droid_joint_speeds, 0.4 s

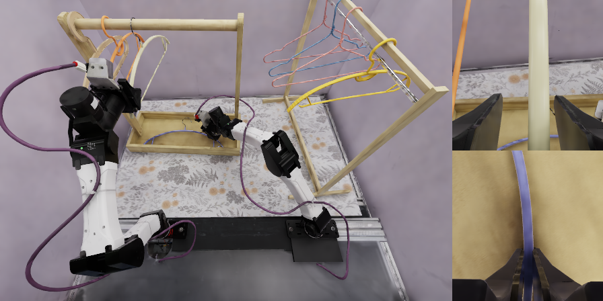R joints 41 143 115 -16 -12 -17, 457 130 34, 41 62 -67, 87 -48 9, 7. L joints 11 61 80 -21 17 0, 339 324 448, 100 -9 -2, -9 -100 0, 38. Camera -128 24 850, 52 2 -86, 0 -100 -2

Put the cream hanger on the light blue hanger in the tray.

[-0.02, 0.04, 0.06, -0.06, -0.05, 0.03, 1.00, 0.01, 0.01, 0.02, -0.02, 0.01, 0.00, 0.72]
